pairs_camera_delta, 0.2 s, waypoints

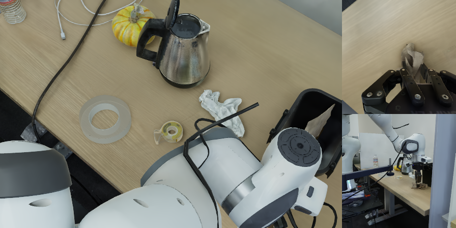R 201 214 953, 0 48 88, -31 -83 46, 34. Camera 965, 0 -48 -88

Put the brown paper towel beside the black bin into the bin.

position x=-1 y=-1 z=+1 rotation rx=-0.1 ry=+0.0 rz=-0.1 grip=-34
